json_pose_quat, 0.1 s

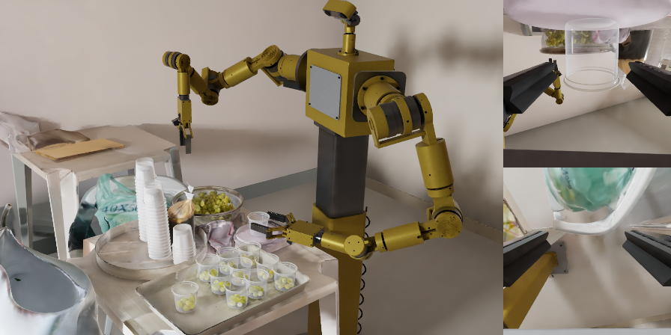R 430 -469 165, 1 -2 -100, -2 -100 2, 91. L 326 123 93, 61 -79 2, 79 61 0, 90. Camera 939 1738 910, -32 -88 -34, -94 34 0
{"right": {"position": [0.430, -0.469, 0.165], "rotation": [0.008, 1.000, -0.010, 0.006], "gripper": 0.091}, "left": {"position": [0.326, 0.123, 0.093], "rotation": [0.641, 0.308, 0.628, -0.315], "gripper": 0.090}}

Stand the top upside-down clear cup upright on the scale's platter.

{"right": {"rotation": [0.008, 1.000, -0.009, 0.007]}, "left": {"position": [0.319, 0.132, 0.101], "rotation": [0.638, 0.307, 0.632, -0.316], "gripper": 0.091}}
